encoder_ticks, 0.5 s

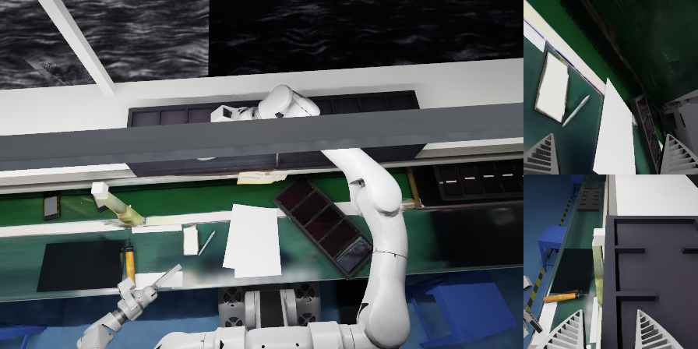R joints 23 -17 -71 -69 49 -46 60, 562 200 608, -2 77 -64, 100 2 0, 49. L joints 108 54 -1 -60 -80 22 -69, 271 383 138, 67 -66 -34, -1 -47 88, 104. Camera 52 24 1540, 40 -1 -91, -5 -100 -1
2305,1849,1241,1260,2602,1525,2735,49,3277,2658,2038,1361,1136,2297,1259,104

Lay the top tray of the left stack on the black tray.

2287,1847,1240,1248,2601,1530,2719,26,3277,2658,2038,1361,1136,2297,1259,105
